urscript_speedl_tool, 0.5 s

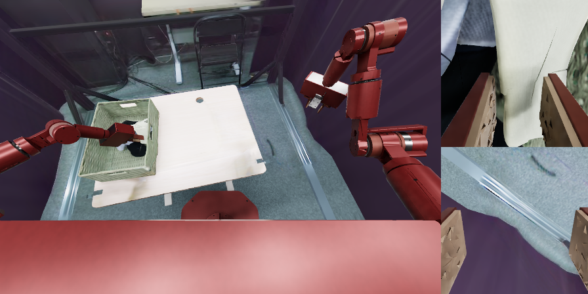R 399 498 432, 23 97 10, -74 11 67, 46. L -402 656 363, 49 81 31, 81 -55 17, 19. Base. Head 0 64. Camera 701, 0 90 44, 100 0 0

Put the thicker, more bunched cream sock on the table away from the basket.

speedl(in_tool([0.000, 0.000, 0.000, 0.00, 0.00, 0.00]), a=5) # right
rq_move(98) # right
speedl(in_tool([0.007, 0.009, -0.037, 0.00, 0.00, 0.00]), a=5) # left
rq_move(214) # left
set_base([0.000, 0.000, 0.000])
set_head([0.00, 0.00])
